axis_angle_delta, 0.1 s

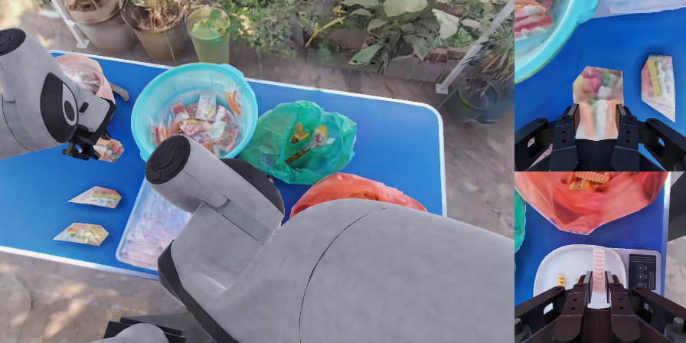R 299 45 120, 3 -32 -95, -99 -11 1, 16. L 425 440 98, 0 0 -100, -99 12 0, 39. Camera 145 9 793, 38 7 -92, 19 -98 0

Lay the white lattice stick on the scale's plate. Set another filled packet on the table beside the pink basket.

right position: 0.0 1.7 -0.8; rotation: 0.60 -0.22 0.77 1.6
left position: 0.0 0.2 -2.5; rotation: -0.03 0.02 1.00 3.1; gripper: 0.0
